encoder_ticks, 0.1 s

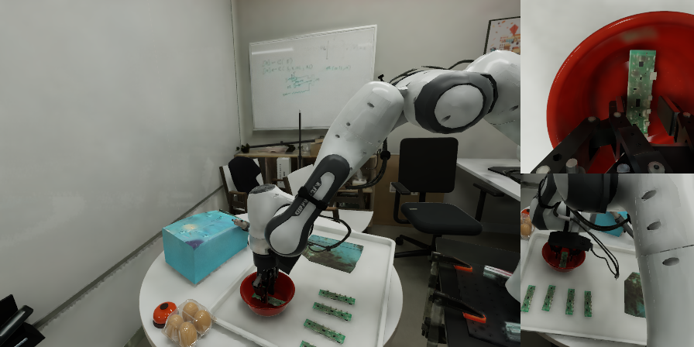R joints 26 53 -8 -95 12 148 10, 629 200 30, 0 0 -100, -3 100 0, 38. Camera 302 740 590, 50 -82 -27, -86 -51 -5
2339,2652,1954,963,2187,3730,2160,38

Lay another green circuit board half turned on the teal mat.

2344,2613,1947,941,2180,3711,2164,38
